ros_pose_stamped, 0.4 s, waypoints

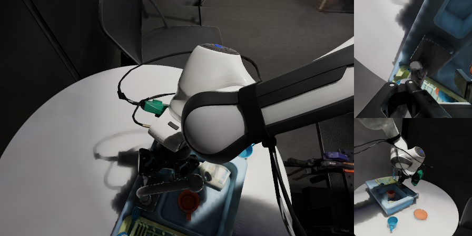R 706 22 149, 28 52 -81, -92 -10 -38, 52. Camera 652 127 721, 4 -45 -89, -100 -10 0
pose: {position: {x: 0.7058, y: 0.0219, z: 0.1493}, orientation: {x: -0.739, y: 0.598, z: 0.057, w: 0.306}}
gripper: {position: 0.0518}

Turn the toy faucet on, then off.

pose: {position: {x: 0.6983, y: 0.0206, z: 0.1450}, orientation: {x: -0.741, y: 0.593, z: 0.053, w: 0.311}}
gripper: {position: 0.0517}
